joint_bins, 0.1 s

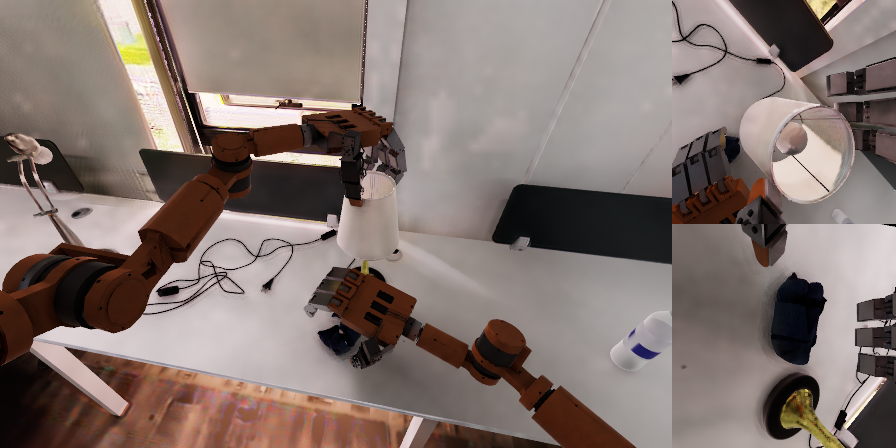R joints 125 -74 -136 -69 -38 -27 61, 487 -31 66, 1 -1 -100, -99 -13 -1, 109, tips -129 -33 146, -218 -157 115, -195 -189 112, -168 -215 99. L joints -152 -104 -85 32 -76 -46 -102, 681 -61 372, -22 9 -97, 95 -22 -24, 80, tips -128 41 142, -187 154 120, -156 178 123, -114 188 116. Torso joints 641. Base. Camera 85 0 786, 75 0 -66, 0 -100 0

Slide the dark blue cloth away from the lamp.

128 125 131 137 130 122 123 243 128 128 128 128 128 128 128 128 128 128 128 128 128 128 128 128 128 128 128 166 128 128 128 128 128 128 128 128 128 128 128 128 128 128 128 128
